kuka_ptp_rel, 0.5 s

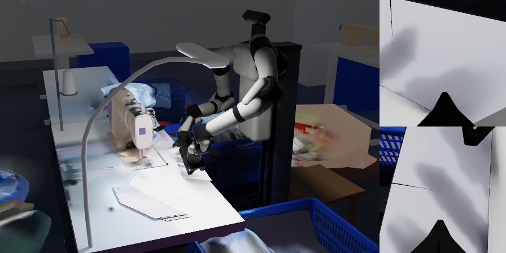R joints 17 35 -32 -135 -38 26 -66, 316 46 15, 5 67 -74, 99 6 13, 0. L joints -44 56 -71 -95 -64 -41 -18, 344 147 14, 1 -42 -91, -7 90 -42, 0. Camera 896 1710 819, -31 -89 -34, -94 33 0

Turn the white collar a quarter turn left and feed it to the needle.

R: PTP_REL {A1 -0.87, A2 1.12, A3 -0.68, A4 -0.38, A5 0.47, A6 -0.30, A7 1.28}
L: PTP_REL {A1 -0.06, A2 0.52, A3 0.00, A4 -0.32, A5 0.73, A6 0.03, A7 0.21}
